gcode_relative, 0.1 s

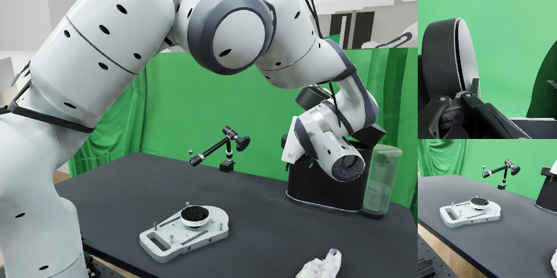R 757 -245 280, 90 44 0, 9 -18 98, 70. Camera -171 -431 505, 81 51 -28, 54 -84 0

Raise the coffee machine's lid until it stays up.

G91 G1 X0.0 Y0.1 Z0.7 A0.4 B0.0 C0.0 S83.8
